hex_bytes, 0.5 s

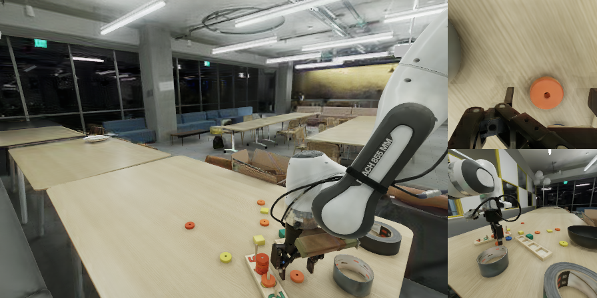R 190 484 490, 0 100 0, -97 0 -25, 78. Camera 500, 0 25 97, 100 2 0

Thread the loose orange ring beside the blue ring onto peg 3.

8047FD80180080080012A
